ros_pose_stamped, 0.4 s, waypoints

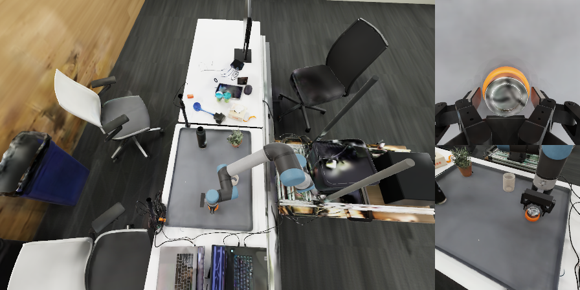R 566 305 37, 0 0 -100, 0 -100 0, 70. Camera 519 569 1502, 3 -45 -89, -100 -7 0
pose: {position: {x: 0.5660, y: 0.3049, z: 0.0372}, orientation: {x: 1.000, y: 0.000, z: 0.000, w: 0.001}}
gripper: {position: 0.0697}

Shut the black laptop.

pose: {position: {x: 0.5657, y: 0.3169, z: 0.0851}, orientation: {x: 1.000, y: 0.000, z: -0.001, w: 0.001}}
gripper: {position: 0.0846}
